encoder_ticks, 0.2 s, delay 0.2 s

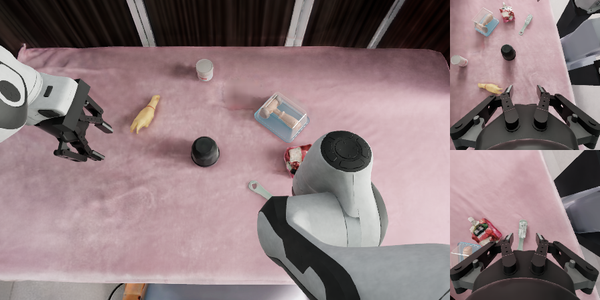R joints -4 -6 11 -157 3 151 81, 393 -201 120, 0 1 -100, -85 52 0, 54. L joints -4 4 10 -124 -25 119 76, 518 236 231, -7 -36 -93, -98 18 1, 56. Camera 224 -40 862, 39 1 -92, -3 -100 -2
2003,1982,2173,262,2085,3769,2970,54,2004,2095,2166,633,1769,3407,2908,56

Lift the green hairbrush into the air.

1999,2066,2175,291,2040,3821,3057,54,2025,2236,2165,780,1698,3330,2993,56
